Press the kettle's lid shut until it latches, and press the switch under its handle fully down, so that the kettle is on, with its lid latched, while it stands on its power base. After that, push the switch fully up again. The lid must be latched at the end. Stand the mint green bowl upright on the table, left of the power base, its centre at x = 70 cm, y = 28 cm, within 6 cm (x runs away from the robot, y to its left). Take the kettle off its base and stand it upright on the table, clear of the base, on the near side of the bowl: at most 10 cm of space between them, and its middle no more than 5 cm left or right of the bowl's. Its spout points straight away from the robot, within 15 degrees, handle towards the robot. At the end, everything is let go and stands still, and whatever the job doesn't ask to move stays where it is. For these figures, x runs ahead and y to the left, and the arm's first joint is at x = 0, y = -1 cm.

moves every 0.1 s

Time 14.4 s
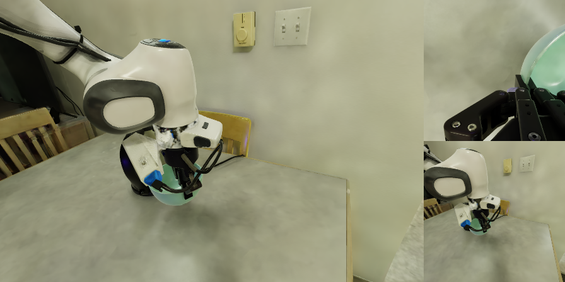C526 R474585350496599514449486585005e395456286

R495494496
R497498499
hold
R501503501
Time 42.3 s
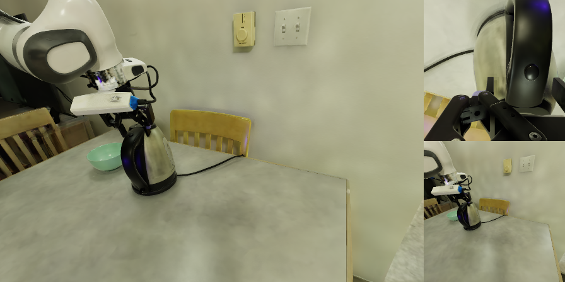C526 R435560390502596529400500506069e382446280

R498498497
R498498497
R498498497500500500460
R499498497500500500460
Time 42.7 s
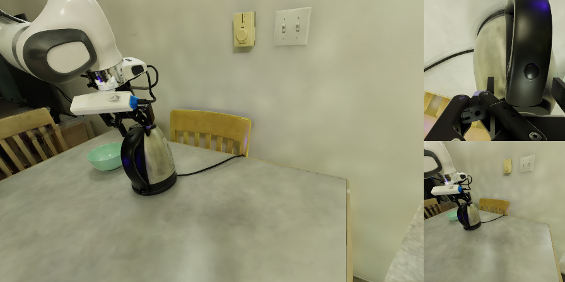C526 R435560390502596530400500506061e382446280

R499499496499500500460
R498500496499500500460
R499501496499500501460
R499500497500500501460
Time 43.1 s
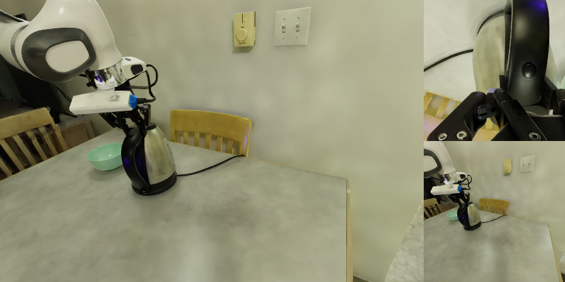C526 R435560390502596529400500506043e382446279

R499500497500500501460
R499500497
R499500497
R499500498
hold
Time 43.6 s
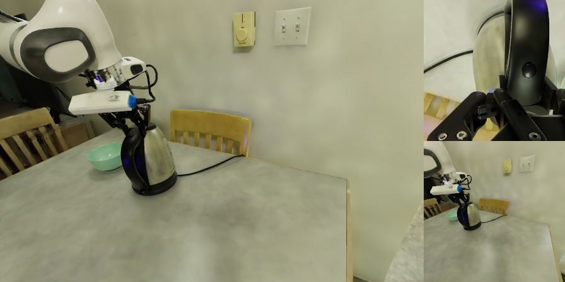C526 R435560389502596529400500506043e382446279

R500497502
R501494504501500500490
R502489505502500499490
R503484507
R503477507
R503470507503500499490
R501463505502500499490
R500457504
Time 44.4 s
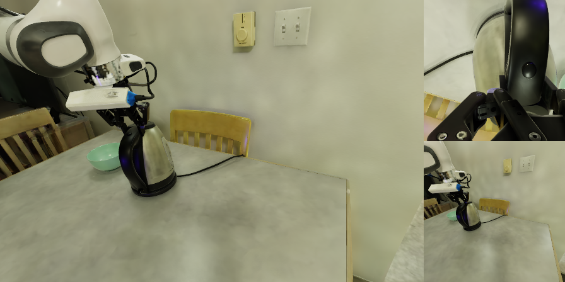C526 R435557388501596528400499506043e381445277

R501462506
R502469509503500499490
R504477511503501499490
R505483512503501499490
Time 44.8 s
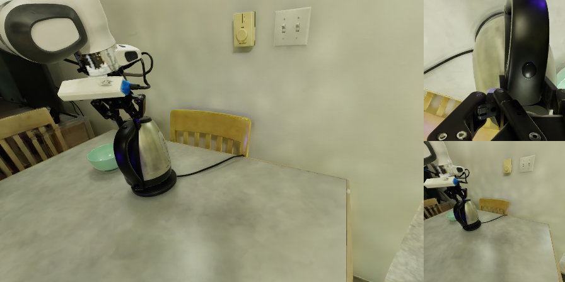C526 R434552386501596527400499505043e379443275

R505484513504501498490
R506484513504501498490
R506484513504501498490
R505487512503501499490
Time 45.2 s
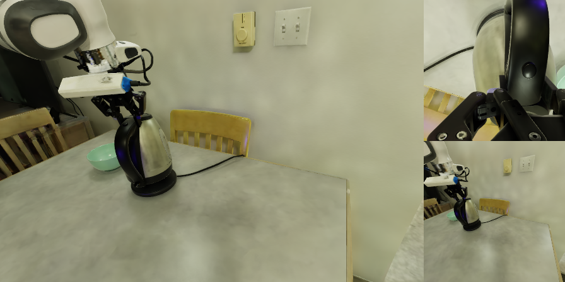C526 R435550388502596528400500506043e379443275

R503491509
R501497505
R499502502
R498504501
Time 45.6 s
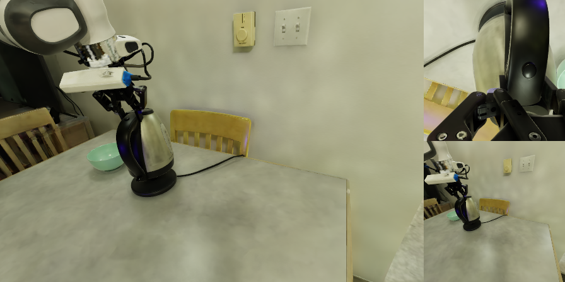C526 R435548390502595530400500506043e378443275

R499504500
R499504500
R500504499
R500504499
R500504499
R500503500
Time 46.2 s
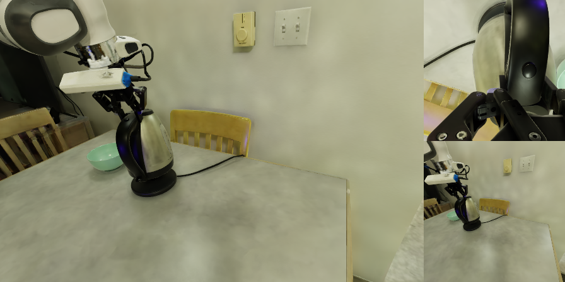C526 R435548390502595530400500506043e378443275

R500502500
hold
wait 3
R488499492500502500490
R475499483500504500490
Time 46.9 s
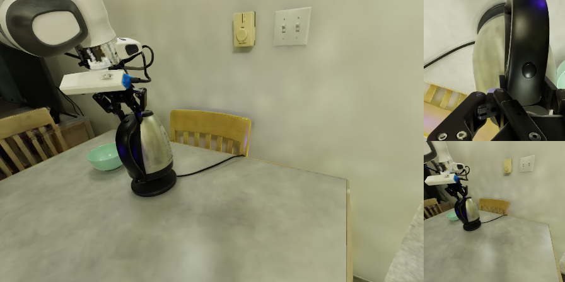C526 R434549389502596529400499507043e378443274

R457499472500507500490
R442496462500509499490
R432493457500510498490
R428492454500511498490
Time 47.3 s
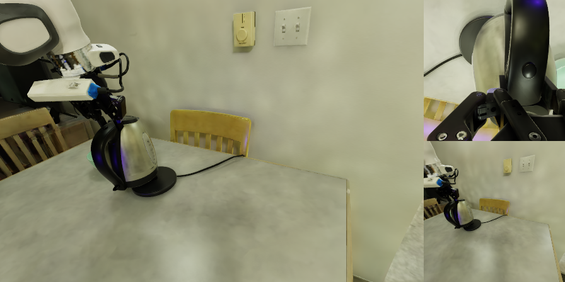C526 R419551383502596529401497516043e371440269

R428492457500511497490
R431493460500511496490
R433495467500511495490
R434496473501511495490
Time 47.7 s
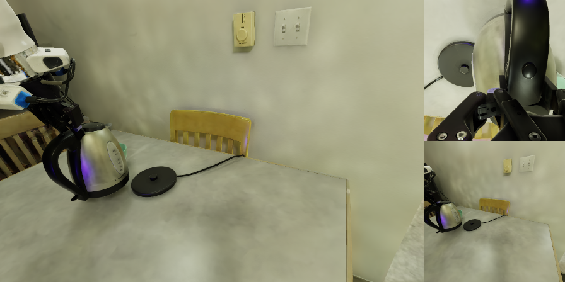C526 R399551376504596527404496527043e362436259

R435496481501511495490
R435496488501511495490
R437497496501510495490
R438497502501510495490
